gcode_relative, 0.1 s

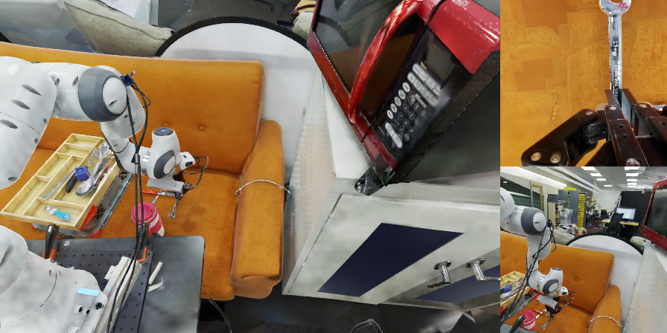R 468 -126 112, -16 4 -99, 22 98 0, 11. Camera -125 -418 1092, 61 -2 -80, -3 -100 0

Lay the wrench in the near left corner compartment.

G91 G1 X-0.4 Y0.3 Z-0.6 A0.0 B0.0 C0.0 S0.5
